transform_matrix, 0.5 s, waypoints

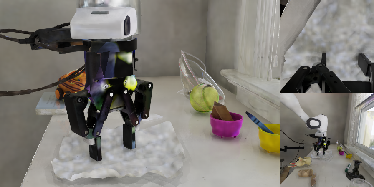R 438 13 17, 1 2 -100, 96 28 2, 59. Camera 274 -458 220, 40 89 -23, 91 -41 0
matrix: -0.282 0.959 0.014 0.438 0.959 0.282 0.021 0.013 0.016 0.019 -1.000 0.017; gripper: 0.059

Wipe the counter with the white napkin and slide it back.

matrix: -0.297 0.955 -0.003 0.477 0.955 0.297 -0.003 -0.088 -0.002 -0.004 -1.000 0.010; gripper: 0.058
